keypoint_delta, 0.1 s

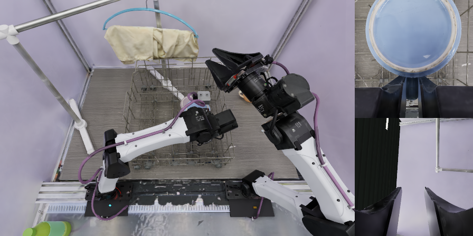R 92 320 358, -59 -24 77, -30 95 7, 37. L 72 637 331, 0 69 72, 100 0 0, 15. Camera 856, -1 87 50, 100 1 0

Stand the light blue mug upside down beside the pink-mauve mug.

R501500497499496497500487499 L495497497481501498511501498
